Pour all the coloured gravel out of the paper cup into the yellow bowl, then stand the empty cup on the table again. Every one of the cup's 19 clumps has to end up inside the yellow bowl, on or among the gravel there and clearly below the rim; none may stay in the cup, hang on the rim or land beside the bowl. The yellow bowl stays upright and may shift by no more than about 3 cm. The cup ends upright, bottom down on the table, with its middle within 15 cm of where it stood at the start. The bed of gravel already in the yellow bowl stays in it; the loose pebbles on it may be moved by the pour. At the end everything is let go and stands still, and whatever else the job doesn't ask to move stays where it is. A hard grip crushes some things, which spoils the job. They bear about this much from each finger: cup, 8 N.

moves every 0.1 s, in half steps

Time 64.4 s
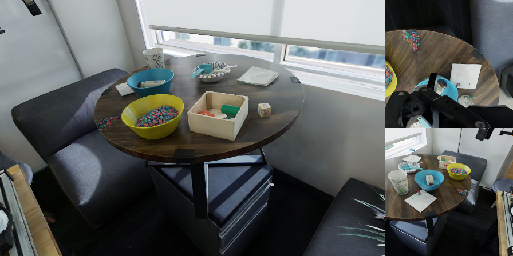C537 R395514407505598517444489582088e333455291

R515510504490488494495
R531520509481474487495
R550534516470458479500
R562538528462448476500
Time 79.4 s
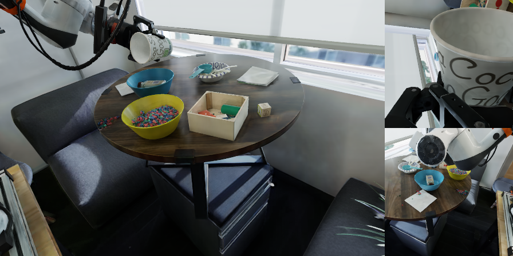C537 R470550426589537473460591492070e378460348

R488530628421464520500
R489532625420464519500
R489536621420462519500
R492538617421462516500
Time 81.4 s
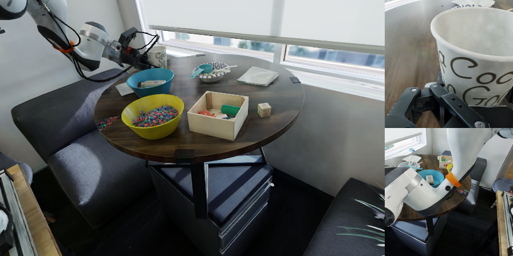C537 R460582475592538488487499401070e384495381

R509512509501502493500
R508514507501502493500
R505514506501502493500
R504510505
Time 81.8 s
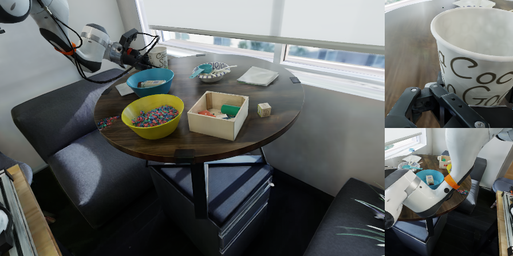C537 R460583475593535487487498401070e384497382

R502506504
hold
hold
hold
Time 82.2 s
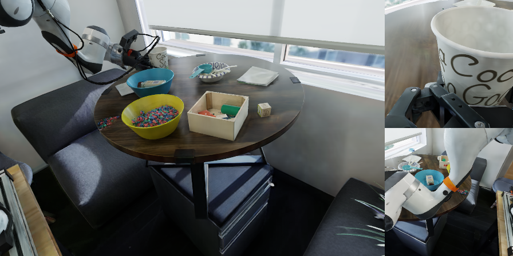C537 R461584476593534487486500401070e384499383

hold
R499498498501500502519
R499498498501500502519
R492494497501500502516
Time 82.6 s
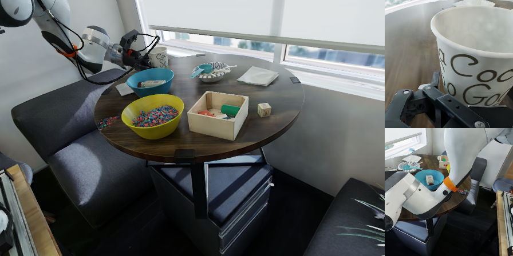C537 R461584476593534487486500401085e384499383

R485492496501500502507
R465486497
R448478498
R428468497
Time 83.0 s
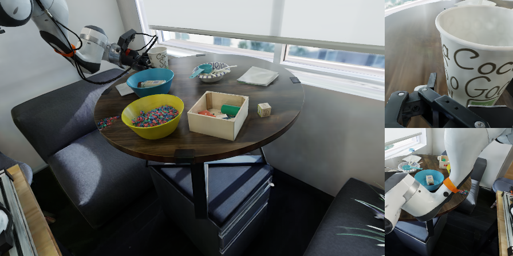C537 R457583478593534488487501401088e382499383

R413460495
R410450492
R411444490
R429446486
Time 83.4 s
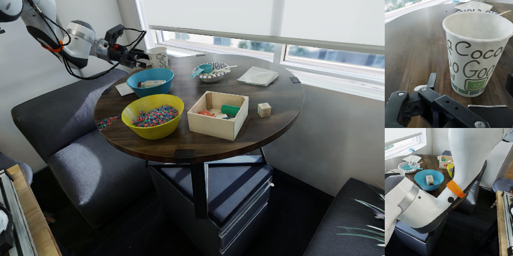C537 R445577480593534488487502401088e377496384

R447454481
R469470477
R484484477495500504500
R493492477493500503500
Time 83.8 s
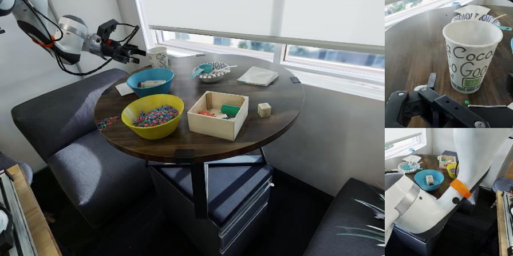C537 R440572481594534489487503401088e375493383

R493496477493500503500
R494496478494502505500
R494496478495502504500
R496494482
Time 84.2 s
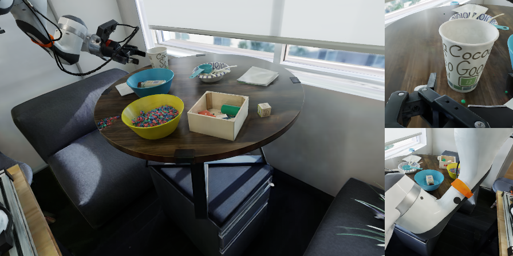C537 R440573479593534488486501401088e375492382

R497494488
R498496492
hold
hold
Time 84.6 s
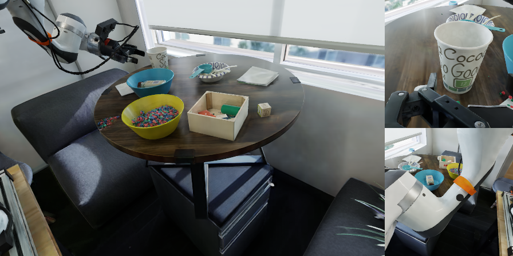C537 R440571477593535487486500401088e375490381

R499504503
R500504504
R500504504
R500502504
R502502504
R502502504
R502502504
R502502504
R500502504
R500502504
R500502504
R500502504
R500502504
R500502504
R502502504
R502504504
R502504504
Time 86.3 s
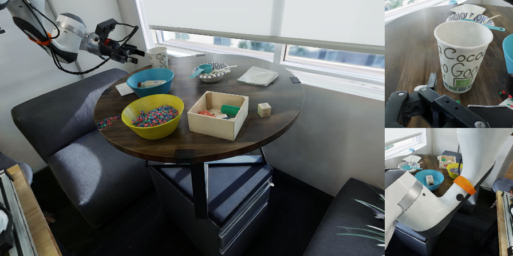C537 R440572478593535487486500401088e375490381

R501504502
hold
hold
hold
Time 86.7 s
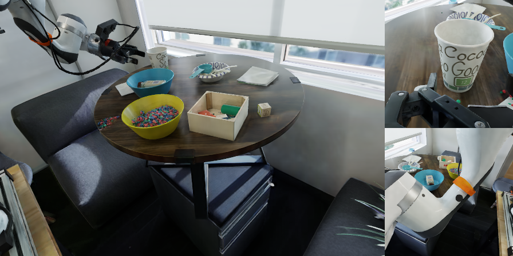C537 R440572478593535487486500401088e375491382

hold
hold
hold
hold
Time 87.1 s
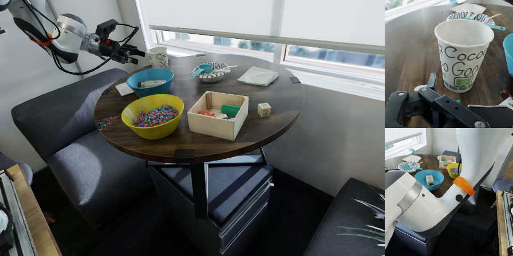C537 R440572478593535487486500401088e375491382

done
